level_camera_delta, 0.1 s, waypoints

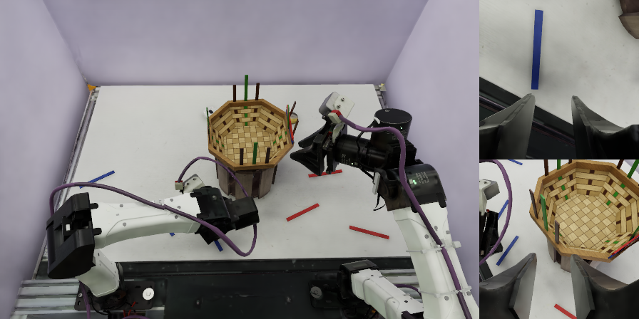R 132 565 399, -82 28 50, 52 0 85, 31. L -55 814 325, -17 85 50, 79 -19 59, 35. Camera 927, 1 84 55, 100 -1 0

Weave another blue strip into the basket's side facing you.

R500500500500499499501 L505578473479513514497
